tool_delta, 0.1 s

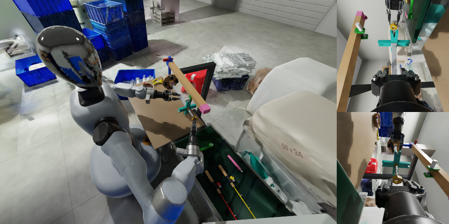R 169 701 529, 16 -7 99, -7 -100 -6, 34. L 79 694 744, 99 2 -15, -2 100 3, 40. Camera 1304, 0 76 65, 100 0 0

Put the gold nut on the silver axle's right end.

R500500500500500500466 L500499506500500500501
